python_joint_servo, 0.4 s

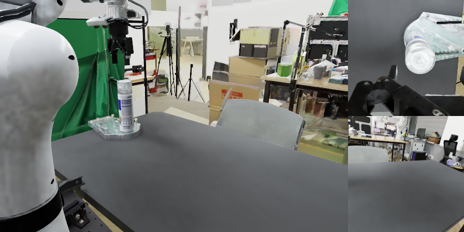R joints 22 36 32 -76 -19 106 54, 500 504 302, -1 -2 -100, 0 100 -2, 88. Camera -55 -416 436, 64 70 -31, 74 -67 0
arm.servo_j([0.390, 0.620, 0.559, -1.329, -0.326, 1.842, 0.941])
arm.gripper.move(0.088)

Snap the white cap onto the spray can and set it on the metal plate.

finish()
